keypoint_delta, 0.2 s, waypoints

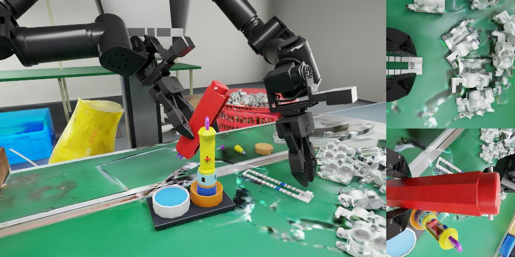R 2 227 579, 54 78 -31, -40 -8 -91, 47. L 273 319 494, 25 94 -23, -71 1 -70, 27. Camera 366, -1 34 94, 100 2 0

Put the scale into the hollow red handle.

R500500500494499486507501515 L501506497503499504497499497
